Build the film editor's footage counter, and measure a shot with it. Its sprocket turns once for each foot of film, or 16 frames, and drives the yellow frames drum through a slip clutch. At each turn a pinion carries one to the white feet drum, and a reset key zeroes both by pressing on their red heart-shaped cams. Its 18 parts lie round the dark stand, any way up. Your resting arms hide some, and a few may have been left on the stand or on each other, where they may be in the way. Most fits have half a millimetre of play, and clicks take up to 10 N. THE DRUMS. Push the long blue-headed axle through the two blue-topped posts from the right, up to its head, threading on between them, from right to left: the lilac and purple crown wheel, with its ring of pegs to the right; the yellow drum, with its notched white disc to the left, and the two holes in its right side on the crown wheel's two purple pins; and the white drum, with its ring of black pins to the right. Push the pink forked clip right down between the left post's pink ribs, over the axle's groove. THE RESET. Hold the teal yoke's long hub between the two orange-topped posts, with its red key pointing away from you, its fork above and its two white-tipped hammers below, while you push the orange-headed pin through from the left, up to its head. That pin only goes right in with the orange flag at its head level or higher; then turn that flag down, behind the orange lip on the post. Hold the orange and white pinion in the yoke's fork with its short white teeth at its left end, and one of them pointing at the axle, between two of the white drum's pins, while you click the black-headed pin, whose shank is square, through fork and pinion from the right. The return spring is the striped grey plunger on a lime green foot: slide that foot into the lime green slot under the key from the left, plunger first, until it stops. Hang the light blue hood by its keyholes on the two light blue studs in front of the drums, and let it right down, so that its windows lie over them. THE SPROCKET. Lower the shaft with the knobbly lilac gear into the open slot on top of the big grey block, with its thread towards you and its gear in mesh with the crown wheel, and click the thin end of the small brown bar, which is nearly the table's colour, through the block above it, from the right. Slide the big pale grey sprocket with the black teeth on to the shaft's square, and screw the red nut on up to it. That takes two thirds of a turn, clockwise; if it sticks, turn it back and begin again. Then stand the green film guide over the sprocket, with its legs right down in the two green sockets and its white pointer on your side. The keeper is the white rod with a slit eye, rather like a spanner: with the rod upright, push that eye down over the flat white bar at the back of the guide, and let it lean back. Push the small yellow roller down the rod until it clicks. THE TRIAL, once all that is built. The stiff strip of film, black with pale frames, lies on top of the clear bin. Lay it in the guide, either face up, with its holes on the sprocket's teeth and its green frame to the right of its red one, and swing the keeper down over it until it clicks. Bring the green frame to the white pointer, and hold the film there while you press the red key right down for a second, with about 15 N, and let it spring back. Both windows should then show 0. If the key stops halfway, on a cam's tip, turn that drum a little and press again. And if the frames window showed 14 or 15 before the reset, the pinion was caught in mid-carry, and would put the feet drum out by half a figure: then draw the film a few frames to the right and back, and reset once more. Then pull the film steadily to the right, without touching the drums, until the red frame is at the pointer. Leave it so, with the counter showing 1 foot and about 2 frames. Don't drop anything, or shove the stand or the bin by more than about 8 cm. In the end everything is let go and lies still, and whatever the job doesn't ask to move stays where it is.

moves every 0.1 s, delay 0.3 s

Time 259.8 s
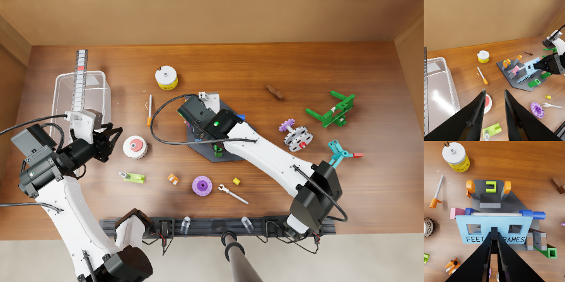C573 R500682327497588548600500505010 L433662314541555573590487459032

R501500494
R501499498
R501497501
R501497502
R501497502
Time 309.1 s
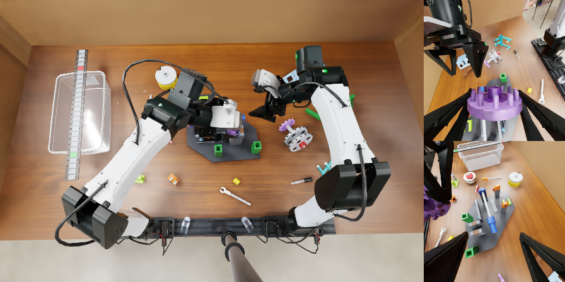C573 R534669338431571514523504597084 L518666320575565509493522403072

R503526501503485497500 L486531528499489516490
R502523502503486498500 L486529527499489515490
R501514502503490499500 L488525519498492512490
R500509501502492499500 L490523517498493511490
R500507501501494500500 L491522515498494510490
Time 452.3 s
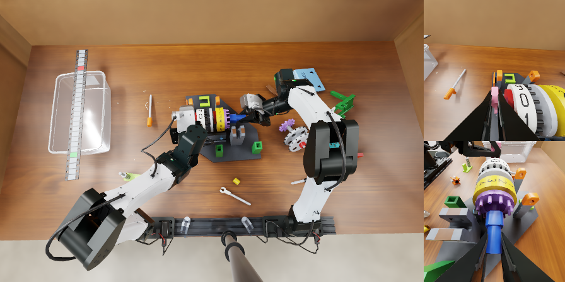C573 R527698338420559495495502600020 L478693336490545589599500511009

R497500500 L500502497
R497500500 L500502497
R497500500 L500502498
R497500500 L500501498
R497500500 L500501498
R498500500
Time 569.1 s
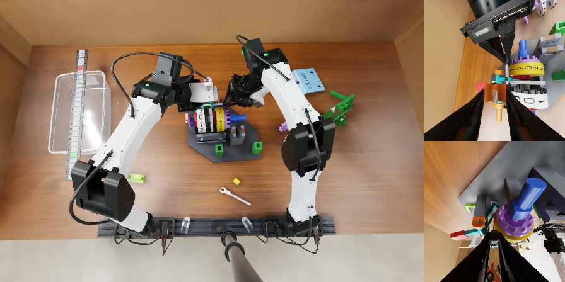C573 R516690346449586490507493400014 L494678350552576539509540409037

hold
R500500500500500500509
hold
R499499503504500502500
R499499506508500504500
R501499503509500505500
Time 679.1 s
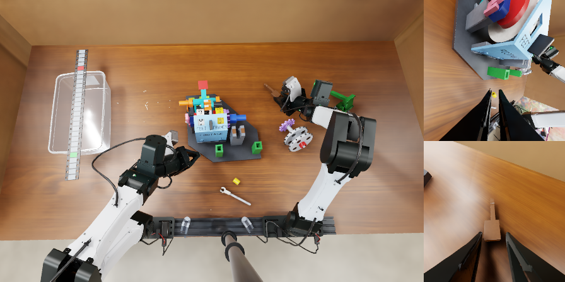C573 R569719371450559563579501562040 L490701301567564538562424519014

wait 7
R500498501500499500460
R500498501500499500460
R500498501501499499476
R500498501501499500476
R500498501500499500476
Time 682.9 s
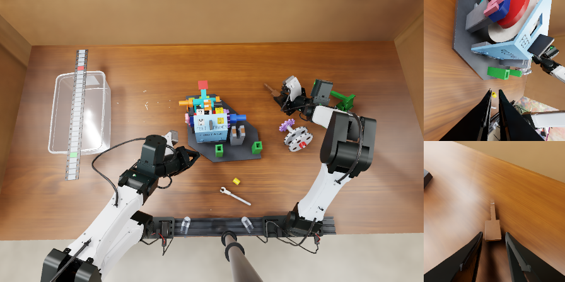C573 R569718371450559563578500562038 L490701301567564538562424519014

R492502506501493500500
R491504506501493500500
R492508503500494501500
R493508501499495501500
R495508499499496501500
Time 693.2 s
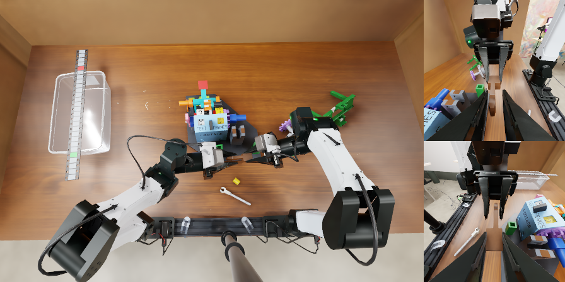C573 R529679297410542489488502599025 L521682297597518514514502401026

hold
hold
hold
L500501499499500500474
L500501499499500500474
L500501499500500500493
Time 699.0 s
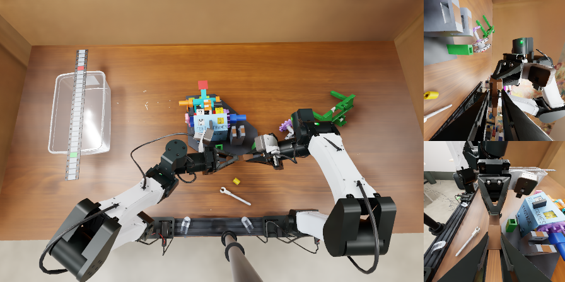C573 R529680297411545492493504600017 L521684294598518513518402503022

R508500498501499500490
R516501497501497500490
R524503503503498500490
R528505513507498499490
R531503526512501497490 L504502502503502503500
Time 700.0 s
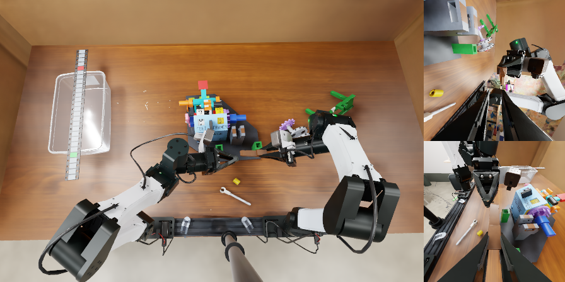C573 R542680303410544500501502600017 L522685294597522511523403500022

R522500528505506495490 L516499507512505505500
R524499526503507496490 L517499507513506505500
R528499529504508495490 L519501507512506506500
R535498535506510494490 L522501508514507507500
R537497535505511494490 L523500509515507507500
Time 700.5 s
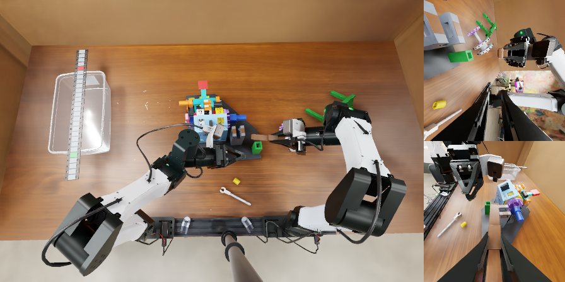C573 R550679313412547513510492599017 L526685296595529509530405487022

R538497533504511494490 L524501509516508508500
R539497532504511495490 L524502510516508508500
R541496530504511495490 L524503510516508508500
R542496528504511495490 L524504510516507507500
R543495528504511494490 L523506510516507507500
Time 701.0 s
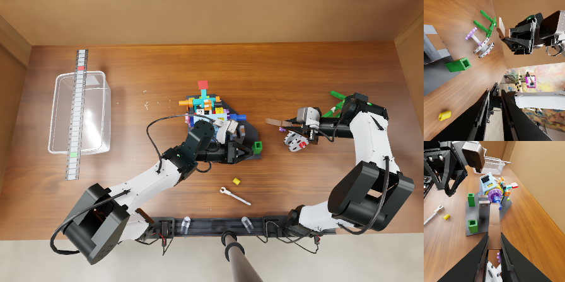C573 R563677325418549531525482595017 L534686300592539505539413470022

R543495526504511494490 L523508510516507508500
R545495524504512494490 L524509510516508509500
R544496522503511495490 L524509510516508508500
R546495520502511495490 L527511511517509509500
R547495520503511495490 L529514512518509510500
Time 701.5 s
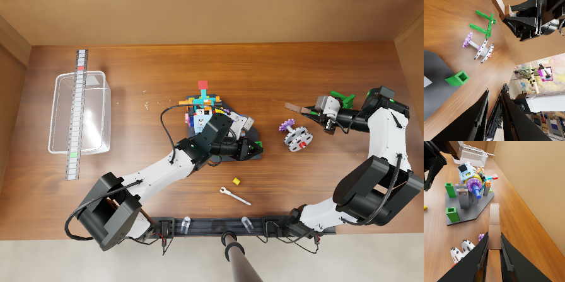C573 R579674334427550547538472588017 L541688304588548504544424452022

R536497515502509495490 L523512509515507508500
R530498511501507496490 L524514510516508508500
R527498509500506497490 L527518512517508510500
R523499508500505497490 L531521513519509511500
R517501506500503497490 L529522511518509511500
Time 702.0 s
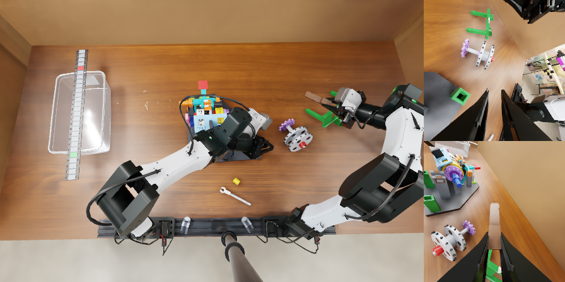C573 R592672339435550558547466582017 L548691307583556505546438436022

R510502506499502497490 L523518509515508509500
R510502506499501497490 L520515509513506507500
R509502505 L517514507510505506500
R509502505 L516514505508505505500
R506503502 L514514503506504505500
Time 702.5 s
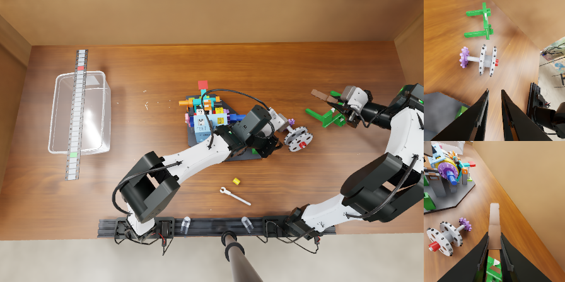C573 R596671340438550561550465580017 L557696312576565508544458421022

R504502501 L512513502505503504500
R503501500 L512511501504503503500
L513511501503503503500
L514512501503503503500
L513512500503502502500
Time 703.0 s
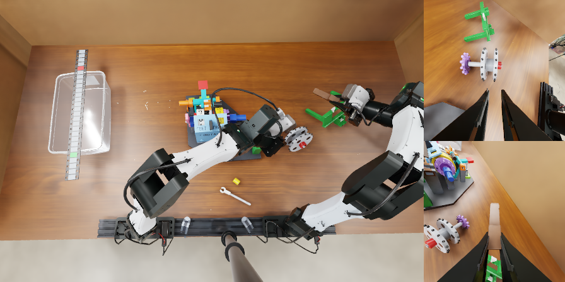C573 R598671342440552561549464579017 L561699315573568511542469415022

L510511499502502502500
L508509499
L508508500
L507508499
L507509498
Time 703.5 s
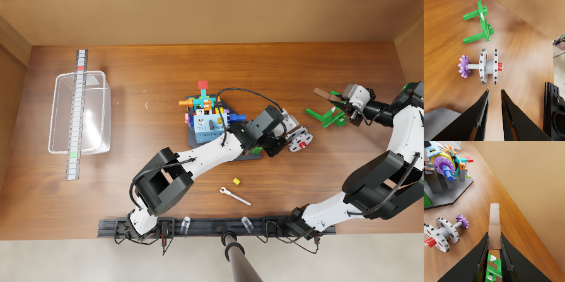C573 R598672342440552561549464579017 L563700315572569512541472413022

L505507498
L504503499
L502499500
L501499501
hold
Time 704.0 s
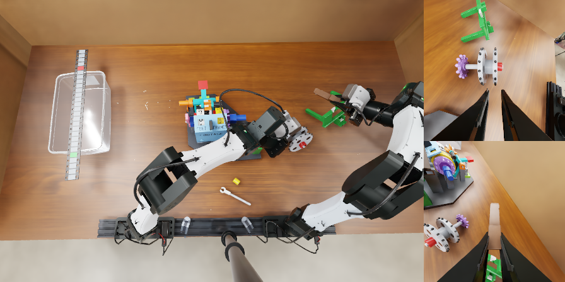C573 R598672342440552561549464579017 L564702315571570511541473413022

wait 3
L507506501
L514512503
L517516503
L515516502
L512511502
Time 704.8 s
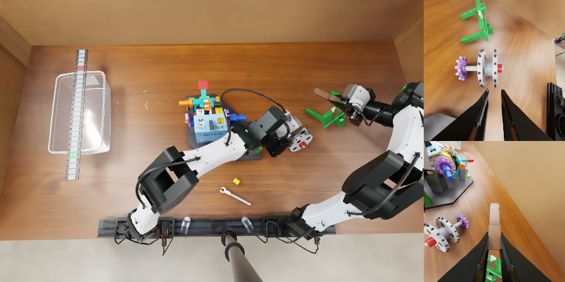C573 R598672342440552561549464579017 L566702316571569512541473413022

L510507502
L508505502
L507505502
L506505502
L506505501
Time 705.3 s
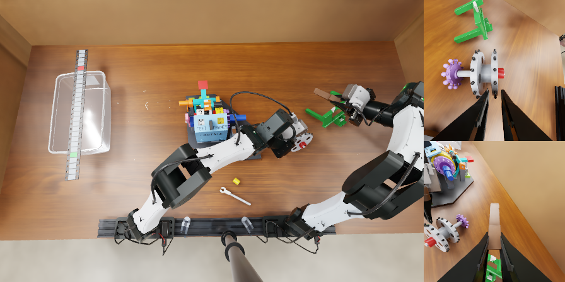C573 R598672342440552561549464579017 L572708316571570511540474412022

L507505501
L506504501
L504503500
hold
hold
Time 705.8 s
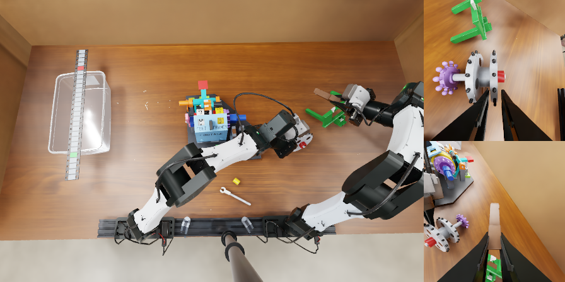C573 R598672342440552561549464579017 L574711316571570511539474412022

hold
hold
hold
hold
L500500500499500500478
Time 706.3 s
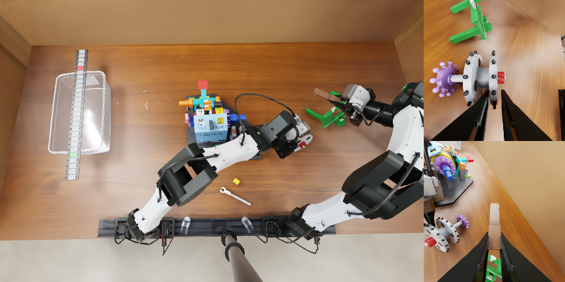C573 R598672342440552561549464579017 L575711316571569511540473412022

L500500500499500500478
L500500500499500500490
L499500501500500500490
L499500501500500500490
hold
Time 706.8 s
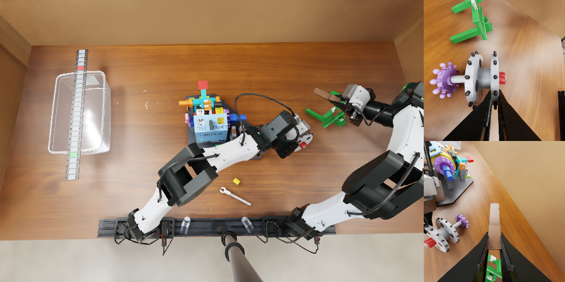C573 R598671342440552561549464579017 L575711317571569511541473413010

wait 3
L498491499499500501490
L496482498499500502490
L494471498500501502490
L492460499501502501490
L485450499504504500490
L479441499507506498490
L481435500509507496490
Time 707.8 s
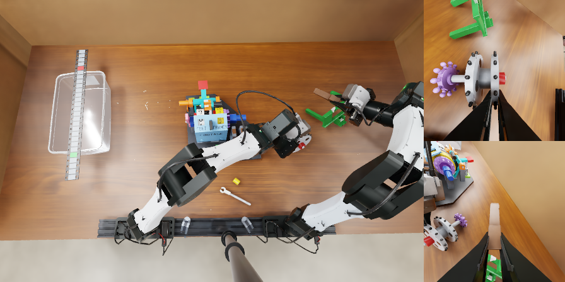C573 R598671342440552561549464579017 L573710315566575508542471414011

L477431501510508495490
L473433500509509495490
L471434499509510495490
R492504497499498501490 L469436498510511495490
R484507494497495501490 L468439496511512496490
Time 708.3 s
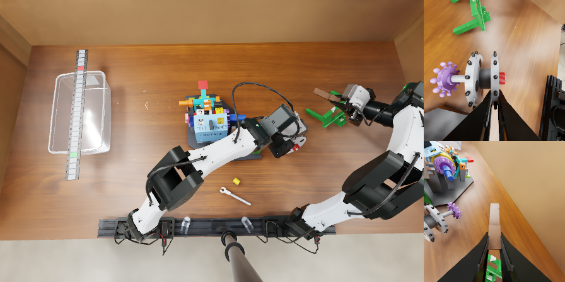C573 R598671342440552561549464579017 L563699313561579505539476411011

R477510491495492501490 L467441495511512496490
R470515489494489501490 L465447495511513496490
R464520488494487500490 L462452496512514496490
R463523487493486500490 L461457495512514496490
R461527484491486500490 L458469493511514498490
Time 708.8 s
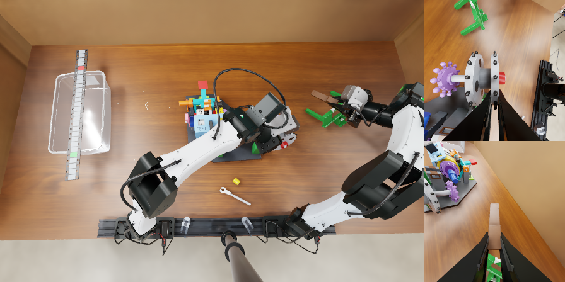C573 R595672340437552557548468582017 L551687312557582503531482407011

R460528483490485500490 L455482489510514500490
R462527482490485500490 L456491489509514501490
R461528482490485500490 L459496490508513500490
R460528481490485500490 L462498490508512499490
R462527481490486500490 L467499490507510499490
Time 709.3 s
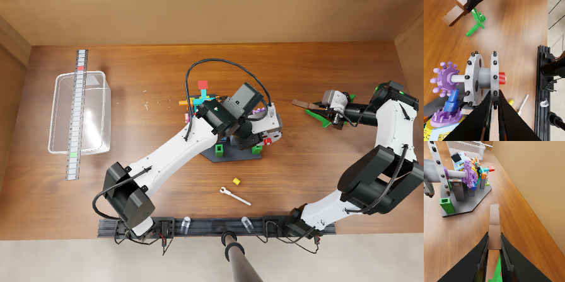C573 R580678336426555539532478592017 L533679312555583504517493402011

R462526480490485500490 L477502490506508498490
R462526479490485500490 L485505492504506497490
R464525479490486500490 L487508493503504498490
R468523480491488500490 L488513493
R474520482492490500490 L489517492499502500490
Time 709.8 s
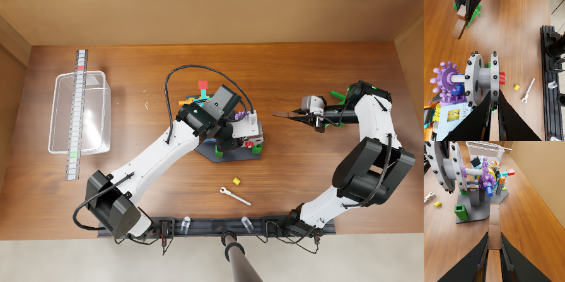C573 R566685332420556520515487598017 L523681311554584505508501400011

R478518484493491500490 L489520492497501502490
R481517485493492500490 L490522492496500503490
R485515485494493499490 L490523492496500503490
R486513485494494499490 L490523492496500504490
R488513486495494499490 L490523493495500504490
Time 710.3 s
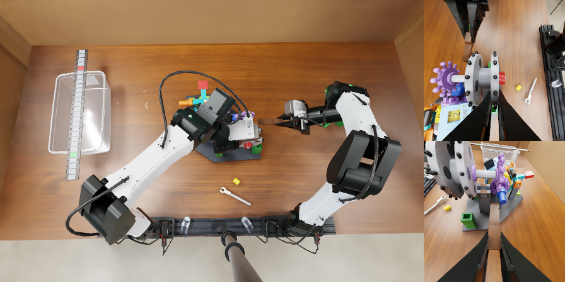C573 R557689330417556507505494600017 L523682311558582506506503400011

R488513486495494499490 L490523493495500505490
R488514486494494499490 L490523493495500505490
R487513485494494499490 L491523493495500505490
R489512486495495499490 L491523493495500505490
R492510487496496499490 L491522493495499505490
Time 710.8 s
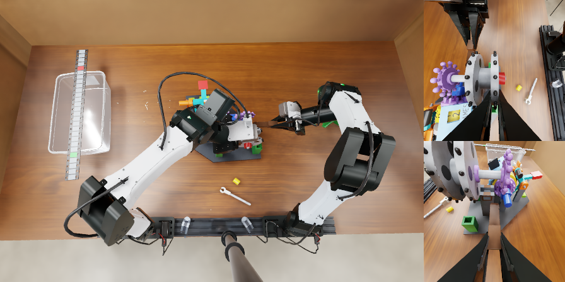C573 R553691329417555502500497600017 L523682311558581507506504400011

R495509488496497499490 L491522493495499505490
R495509489496497499490 L491522493495499505490
R495509489497497499490 L491522493495499505490
R495509489497497499490 L491522493495499505490
R497507492497497499490 L491522493495499505490
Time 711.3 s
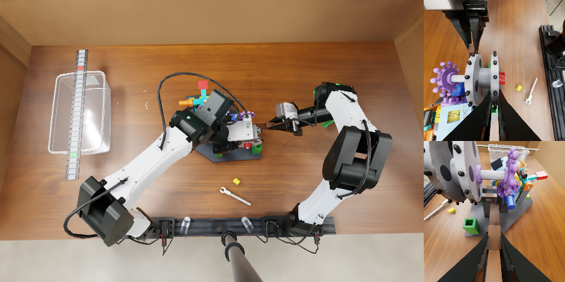C573 R551692328416555499498498600017 L523682311559581507506504400011

R499504496 L491522493495499505490
R500503498 L491522493495499505490
L491522493495499505490
L491522493495499505490
L491522493494499505490
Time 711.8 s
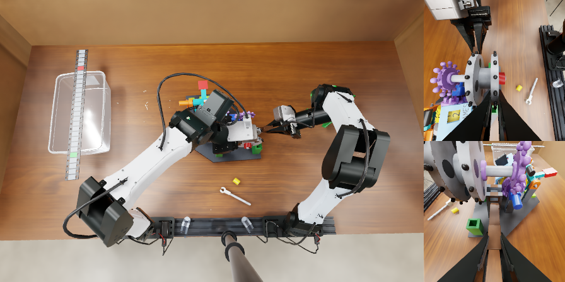C573 R550694326417555495495501600017 L523682311559581507506505400011

L491522493494499505490
L491522494494499505490
L500500500500500500490
L500500500
hold
hold
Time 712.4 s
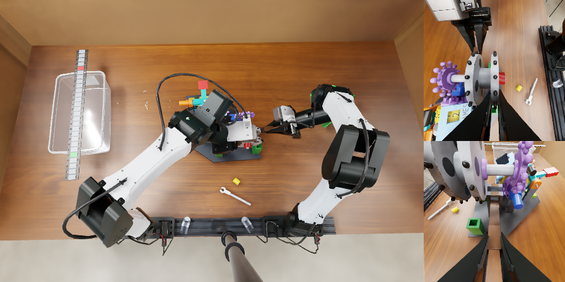C573 R550694325417556495495501600017 L522682311559580507506504400011

L496500497498498502490
L494499494497497503490
L493499494497497502490
L493499495497497502490
L492503495498497502490
L491506497498497501490
L491510496498497502490
L492514495497497502490
L492516495497497503490
L491519495496497503490
L491521495495497504490
L491523494494497505490
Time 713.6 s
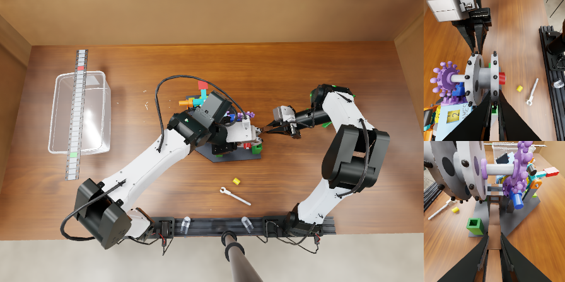C573 R550694325417555495495502600017 L522682311560579508506506400011

L492525494494497505490
L492524494494497505490
L492524494493497506490
L492524494493498506490
L492524494493497506490
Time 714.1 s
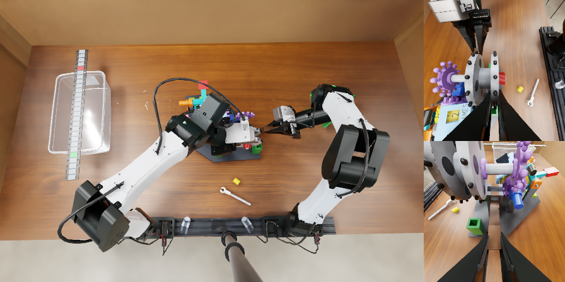C573 R550694325417555495495502600017 L522682311562578509506507400011

L492524494493497506490
L492524494493497506490
L492524494493498506490
L492524494493498506490
L492524494493497506490
L492524494493497506490
L492524494493497506490
L492524494493498506490
L492524494493498506490
L500500500500500500490
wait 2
L499502500
L497497499499499502490
L496493498498499503490
L495490498497498503490
L495488499497498503490
L502473504501498498490
L506466504502498496490
L508468505503499494490
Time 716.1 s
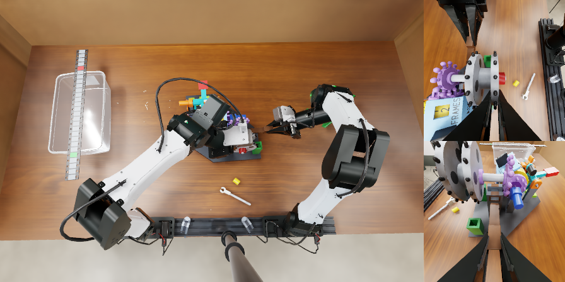C573 R550694325417555495495502600017 L518687308554584504507500400011

L508472505504499493490
L508475505504500493490
L507476504504500493490
L507476504504500493490
L507476504504500493490
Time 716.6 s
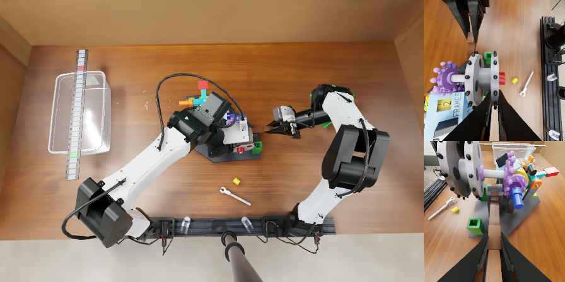C573 R550694325417555495495502600017 L517685308552585503509498400011

L507477503504501494490
L506481502503501495490
L504486500502501496490
L501491499501501497490
L500494499
L500496499
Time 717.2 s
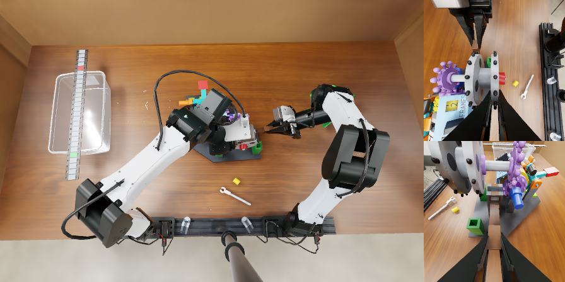C573 R550694325417555495495502600017 L519681310555583505509500400011

L500498500
hold
hold
hold
L501506502501500500490
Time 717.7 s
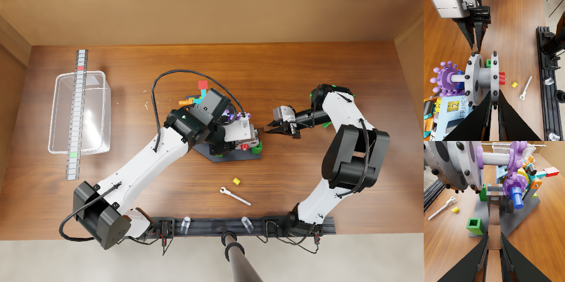C573 R550694325417555495495502600017 L520679309557582505509500400011

L502512503502500499490
L500519501
L496528495498500503490
L494529492496500504490
L494526493496500504490
L494525493496500504490
L493527492495500505490
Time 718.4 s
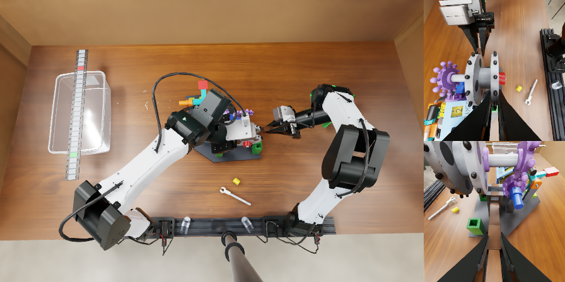C573 R550694325417555495495502600017 L522681311560580509509505400011

L492530492495499506490
L492531493495499506490
L493527494496499506490
L493523495496499505490
L493522496497499505490
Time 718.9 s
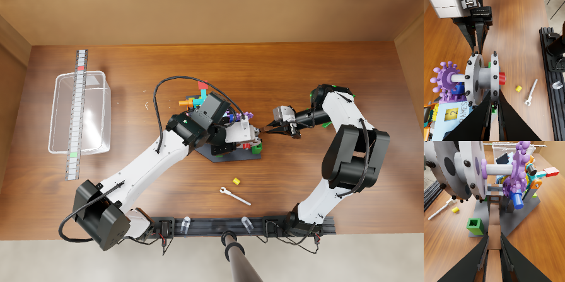C573 R550694325417555495495502600017 L522683310560579508508504400011

L493521496497499505490
L494521495496499505490
L494520495496499505490
L495517496497499505490
L496512498498500503490
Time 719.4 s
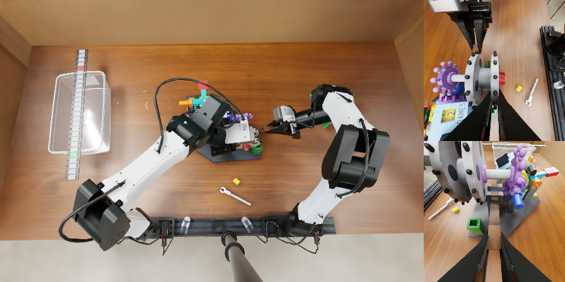C573 R550694325417555495495502600017 L521685310560580508508503400010

L498509499
L499507499
L500505500
L500502500
hold
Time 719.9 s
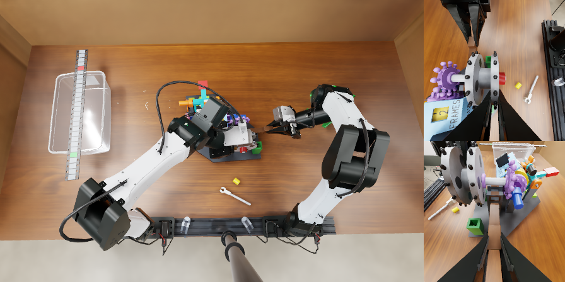C573 R550694325417555495495502600017 L520688309557582507509502400010

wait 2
L500501501
L500502501501500499490
L499503501
L498504501
L498502502
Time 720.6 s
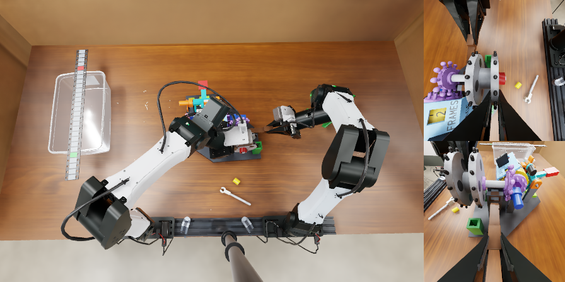C573 R550694325417555495495502600017 L520689309557582506509501400011

L497501502501499498490
L497501501
L496501500
L497498500501500499490
L498498500501500500490
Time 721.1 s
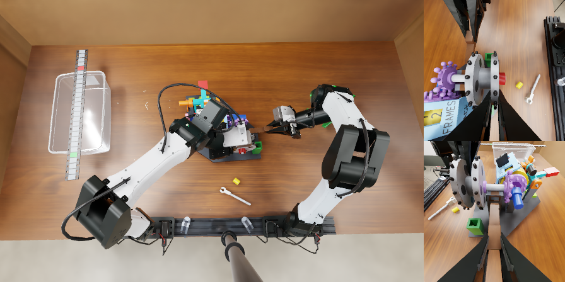C573 R550694325417555495495502600017 L519692309557582506509501400011

L499499500501501501490
L499500500
hold
hold
hold
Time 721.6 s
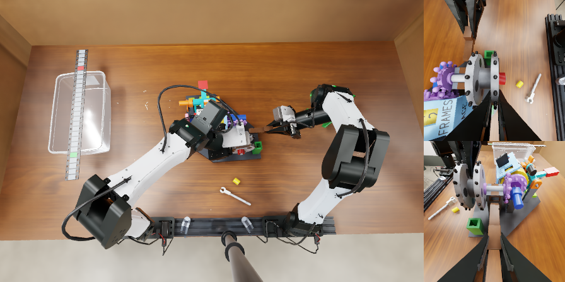C573 R550694325417555495495502600017 L518693309556582506509501400011

hold
L499502500500500504490
L499504500500499506490
L499504502500499508490
L500505502500499508490
L500506503500498509490
